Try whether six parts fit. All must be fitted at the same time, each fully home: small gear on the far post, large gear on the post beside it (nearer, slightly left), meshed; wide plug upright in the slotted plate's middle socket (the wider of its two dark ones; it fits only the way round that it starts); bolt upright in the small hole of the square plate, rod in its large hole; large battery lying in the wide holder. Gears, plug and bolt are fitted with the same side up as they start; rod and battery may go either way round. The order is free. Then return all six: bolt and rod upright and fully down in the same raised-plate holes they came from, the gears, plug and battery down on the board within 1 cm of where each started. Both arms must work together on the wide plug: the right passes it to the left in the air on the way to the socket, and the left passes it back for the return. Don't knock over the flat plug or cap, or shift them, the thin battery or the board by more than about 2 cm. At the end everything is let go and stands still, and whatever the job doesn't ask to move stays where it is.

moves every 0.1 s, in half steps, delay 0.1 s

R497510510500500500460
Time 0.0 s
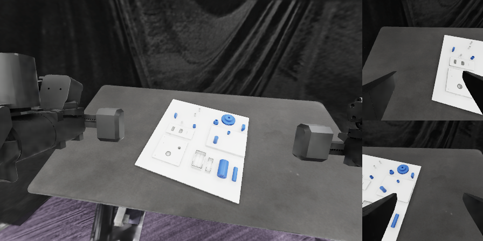C550 R573572299509563577599499489086 L447570311506563577600502491086

R497520519498498500460
R492542544494500503461
R486560560491500505483
R482576577485502506500
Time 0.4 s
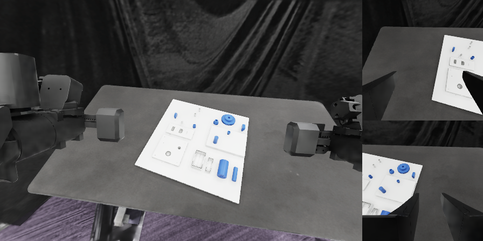C550 R571578305507565575600500490030 L447570311506563577600502491086

R483582583481504507500
R481584585477508507500
R481582585477508507500
R483580583475510506500
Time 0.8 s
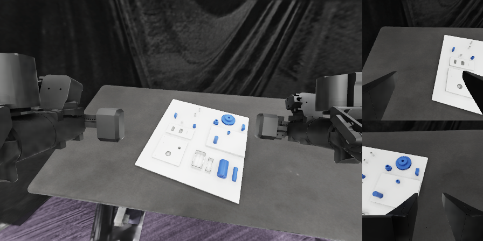C550 R567597323506577563599504486031 L447570311506563577600502491086

R483582583474512504500
R485580581474514502500
R484580577476514501500
R489568564480510501500
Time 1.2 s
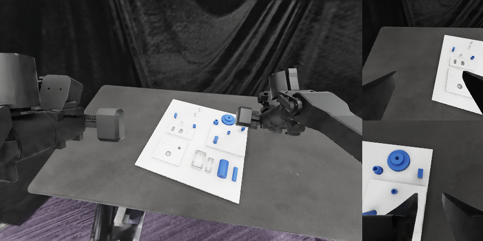C550 R563614339510588547597502477031 L447570311506563577600502491086

R491556554484510500500
R496538533490506501500
R499524520
R501510510
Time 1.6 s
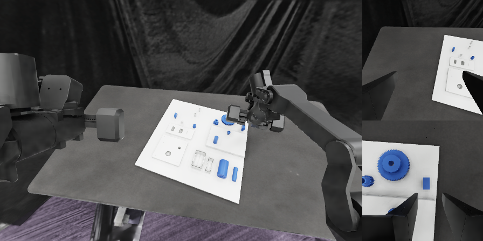C550 R562623346511591539596500472031 L447570311506563577600502491086

R501502504
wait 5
R498504502
R499510506500502500500
R499524510
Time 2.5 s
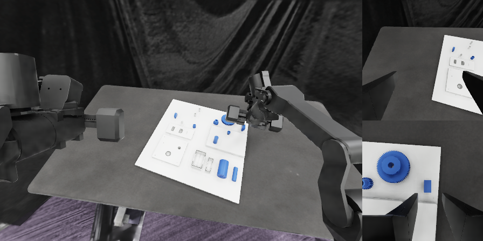C550 R562624347511591539596500472031 L447570311506563577600502491086

R502536516
R502536516500502498495
R502534514500502498495
R501522510500500498491
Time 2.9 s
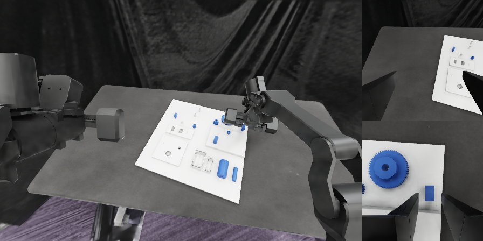C550 R563631350512591539596499471023 L447570311506563577600502491086

R501516506
R501508504500500500477
R500504502500500500484
R502502500500500500491
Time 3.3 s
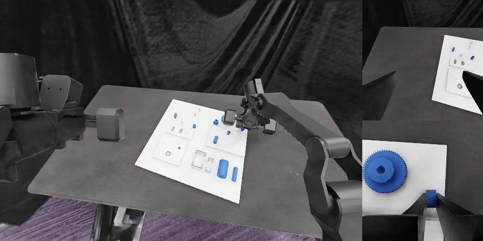C550 R563633351513591539596499471009 L447570311506563577600502491086

R500500500500500500492
R500492498498500500492
R500480498
R490464489
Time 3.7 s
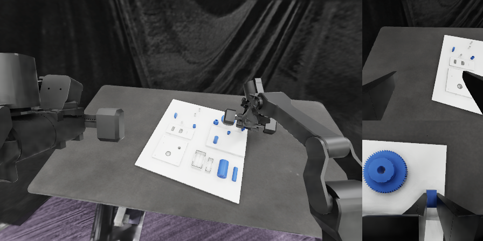C550 R563632350512592538596499471009 L447570311506563577600502491086

R483452480500502500492
R457452449500506502492
R435456424498508502492
R421472408496506503492
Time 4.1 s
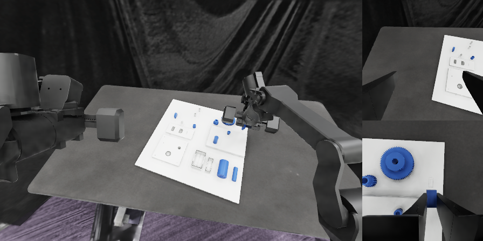C550 R557623344513592538595499469009 L447570311506563577600502491086

R420482406498506500492
R422496404
R420500404500502500492
R418506406
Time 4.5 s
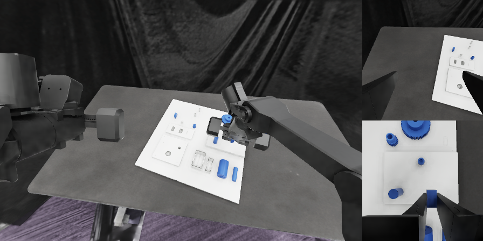C550 R541619325514592536594499466009 L447570311506563577600502491086

R418512406
R421524408500496500492
R423532410
R440542430502494500492
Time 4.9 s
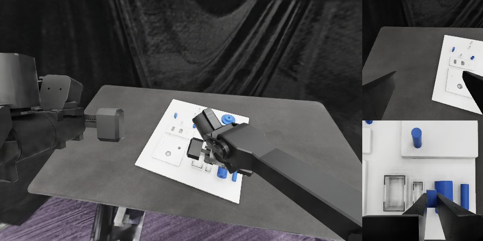C550 R525622306514592536594499467009 L447570311506563577600502491086

R454546446
R476540473
R488530487
R498520498
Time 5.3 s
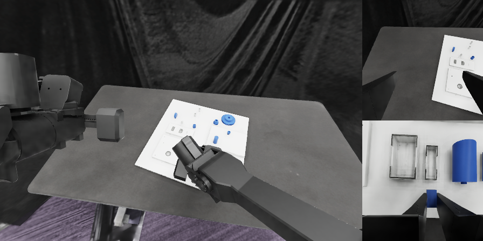C550 R517630297513592538595499469009 L447570311506563577600502491086

R500514498
R500510500
R500510500
R500506500
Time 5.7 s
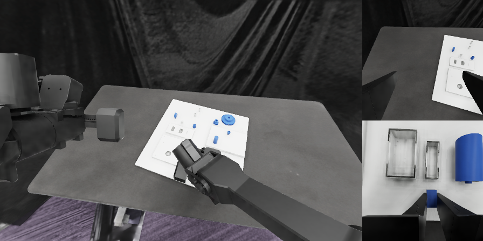C550 R517633297513592538595499469009 L447570311506563577600502491086

hold
hold
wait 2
R502500500500498500518
R502502498500498500518
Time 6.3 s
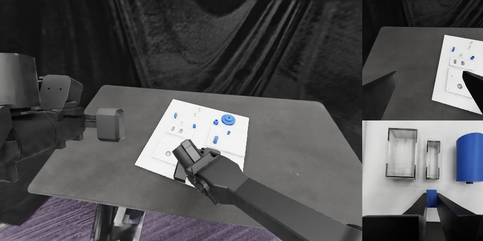C550 R517633297513591538595499469009 L447570311506563577600502491086

R502498500500500500516
R502494500
R503492504490500503506
R501494508479498507507
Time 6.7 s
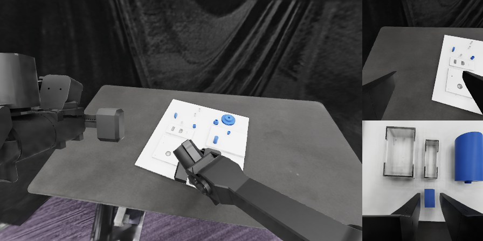C550 R517633297513592536595499469029 L447570311506563577600502491086

R501492510454498516500
R501492510433498523500
R503492506427500524500
R501492506433500523500
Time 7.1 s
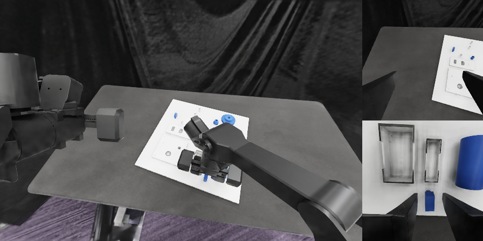C550 R518631298502600503595499469032 L447570311506563577600502491086

R499492506456498516500
R501494506473498510500
R501498506490500503500
R501498504
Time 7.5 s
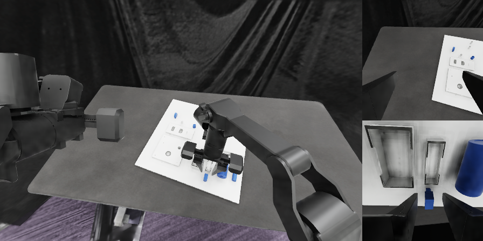C550 R518630299493596474595499469032 L447570311506563577600502491086

hold
hold
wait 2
R498504498500498500494
R493510495500496500494
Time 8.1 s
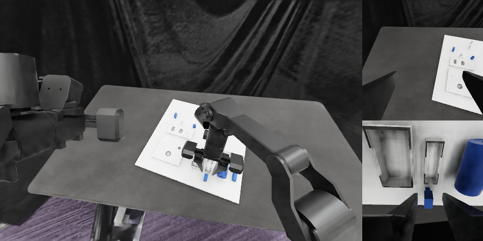C550 R518630299492596473595499469029 L447570311506563577600502491086

R493514495500498502494
R495516497
R500508498500498500477 L514508498500504500460
R500502500500498500483 L528516496500508500460
